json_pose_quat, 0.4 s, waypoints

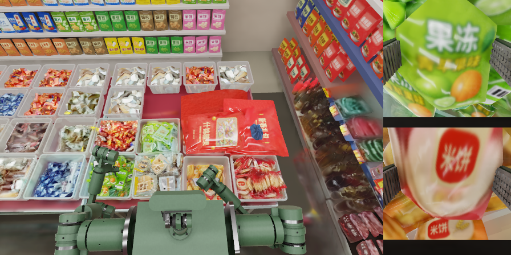R 298 -154 34, -1 0 -100, -43 -90 0, 84. L 384 479 96, -4 14 -99, 33 -93 -14, 79. Camera -114 -35 1403, 55 -1 -83, -3 -100 0
{"right": {"position": [0.298, -0.154, 0.034], "rotation": [0.001, 0.976, -0.219, -0.005], "gripper": 0.084}, "left": {"position": [0.384, 0.479, 0.096], "rotation": [0.071, -0.983, -0.170, 0.006], "gripper": 0.079}}

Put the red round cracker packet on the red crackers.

{"right": {"position": [0.298, -0.154, 0.035], "rotation": [0.000, 0.976, -0.218, -0.006], "gripper": 0.077}, "left": {"position": [0.383, 0.479, 0.095], "rotation": [0.073, -0.983, -0.168, 0.007], "gripper": 0.073}}
